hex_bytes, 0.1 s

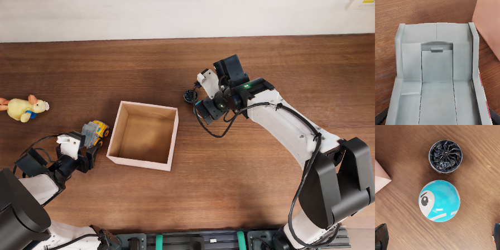R 69 680 340, -33 88 35, 73 1 68, 87. L -322 763 236, 33 51 80, 93 0 -38, 61. Camera 788, 0 93 37, 100 0 0

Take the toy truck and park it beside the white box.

8008008008008008000CC7F98008007FB8087F60EB
